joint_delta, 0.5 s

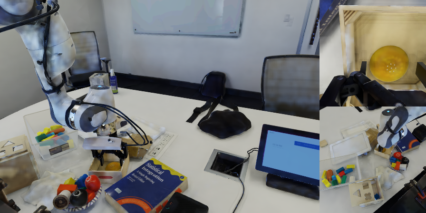R joints -2 53 -1 -114 -1 166 -26, 554 -20 27, -1 -1 -100, -40 91 0, 77. Camera 38 -536 631, 79 43 -44, 46 -89 -3

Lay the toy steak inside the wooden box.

R495498505495502508490499
